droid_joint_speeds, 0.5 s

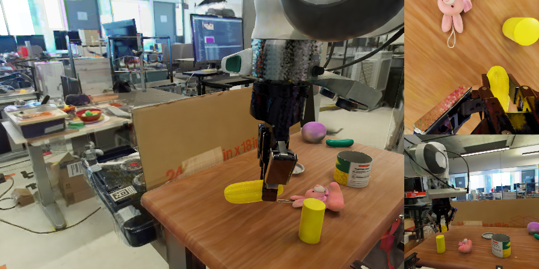R joints 18 21 -3 -136 5 159 -40, 497 133 67, 3 3 -100, -77 64 0, 27. Camera 264 424 285, 77 -55 -33, -59 -81 -2

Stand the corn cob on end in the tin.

[0.10, 0.13, -0.20, 0.43, -0.40, -0.89, 0.22, 1.00]
